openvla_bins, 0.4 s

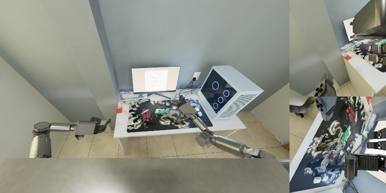R 296 145 880, -16 50 85, -3 86 -51, 123, tips -60 -29 152, -103 -169 146, -78 -189 142, -6 -90 64. L -387 195 766, -32 -25 91, 94 -20 28, 129, tips -62 47 147, -95 192 126, -73 218 119, -11 105 32. Base. Camera 947, 1 -69 -72

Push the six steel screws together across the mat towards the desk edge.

128 128 128 128 128 128 253 128 128 128 128 128 128 128 128 128 128 128 128 128 128 128 128 128 128 255 128 128 128 128 128 128 128 128 128 128 128 128 142 136 128
